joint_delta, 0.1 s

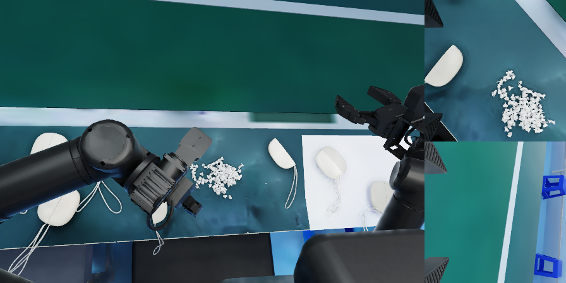R joints 3 -14 -21 -139 10 73 49, 488 -337 171, 80 23 -56, 28 -96 0, 108. L joints -58 66 -67 -137 160 62 90, 230 167 131, 5 -3 -100, -65 -76 -1, 108. Camera 149 202 844, 27 -19 -94, -5 -98 19

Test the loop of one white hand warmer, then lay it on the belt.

L463494458502515491502500
